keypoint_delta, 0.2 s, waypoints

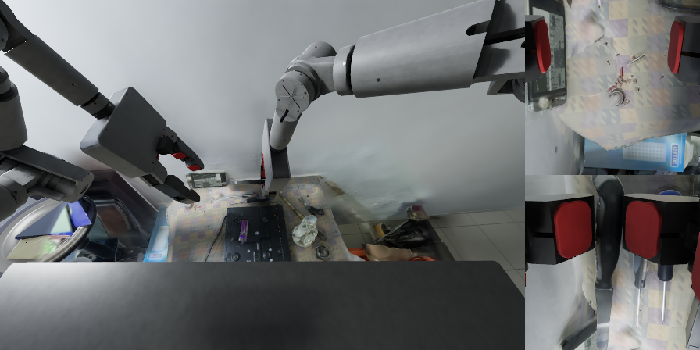R 18 577 402, -8 96 27, 7 27 -96, 3. L -216 476 336, 31 95 9, 3 8 -100, 106. Base. Head 0 52. Camera 638, 1 79 61, 100 -1 0

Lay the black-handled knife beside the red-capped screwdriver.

R496501498499501495499498504 B500500500 E500500
